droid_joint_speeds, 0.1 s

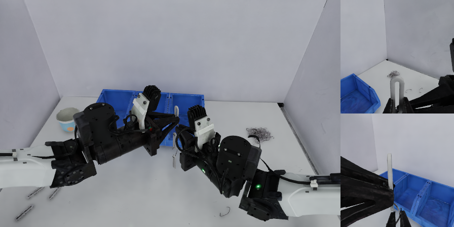R joints 64 88 50 36 30 0, 279 -24 299, 83 56 -2, 56 -83 1, 7. L joints -55 86 58 27 -1 0, 279 -2 335, 58 -82 -3, -82 -58 0, 12. Camera -133 0 706, 76 1 -65, 2 -100 2

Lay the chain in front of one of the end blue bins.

[0.09, 0.01, -0.29, 0.27, 0.07, -0.01, 0.61, -0.01, -0.05, 0.01, -0.04, 0.00, -0.01, 0.91]
